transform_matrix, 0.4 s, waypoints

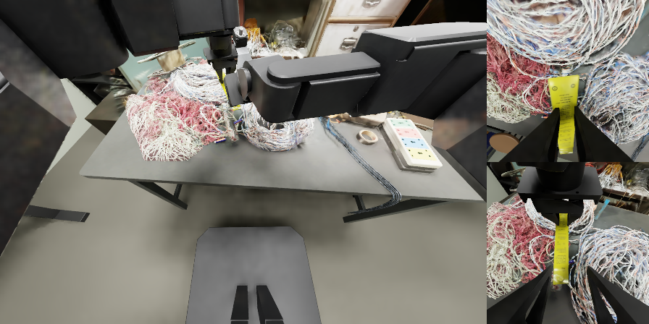R 598 35 160, 74 26 -62, 33 -94 0, 53. L 709 90 133, 8 6 -100, 35 -94 -2, 20. Base. Camera 219 27 396, 51 1 -86, -1 -100 -1
right matrix: 0.582 0.334 0.741 0.598 0.210 -0.942 0.260 0.035 0.786 0.004 -0.619 0.160; gripper: 0.053
left matrix: 0.935 0.345 0.081 0.709 0.341 -0.938 0.056 0.090 0.095 -0.025 -0.995 0.133; gripper: 0.020
base: 0.000 0.000 0.000

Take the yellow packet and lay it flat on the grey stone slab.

right matrix: 0.583 0.339 0.738 0.598 0.210 -0.941 0.266 0.044 0.784 0.000 -0.620 0.158; gripper: 0.054
left matrix: 0.935 0.345 0.079 0.709 0.342 -0.938 0.055 0.090 0.093 -0.025 -0.995 0.132; gripper: 0.014
